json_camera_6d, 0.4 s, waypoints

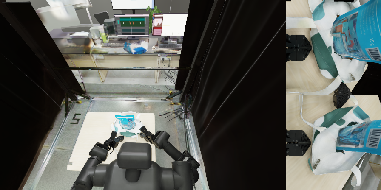R -16 406 1231, -44 18 88, 67 -59 45, 0. L -206 431 1214, 35 5 93, 85 41 -34, 0. Camera 1244, -2 -63 -78
{"right": {"position": [-0.016, 0.406, 1.231], "rotation": [-0.600, -0.789, -0.132, 0.671, -0.587, 0.454], "gripper": 0.000}, "left": {"position": [-0.206, 0.431, 1.214], "rotation": [0.398, -0.912, -0.099, 0.847, 0.406, -0.343], "gripper": 0.000}}

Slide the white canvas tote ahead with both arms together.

{"right": {"position": [-0.016, 0.398, 1.238], "rotation": [-0.597, -0.790, -0.136, 0.672, -0.586, 0.452], "gripper": 0.000}, "left": {"position": [-0.204, 0.422, 1.219], "rotation": [0.395, -0.913, -0.101, 0.846, 0.405, -0.348], "gripper": 0.000}}
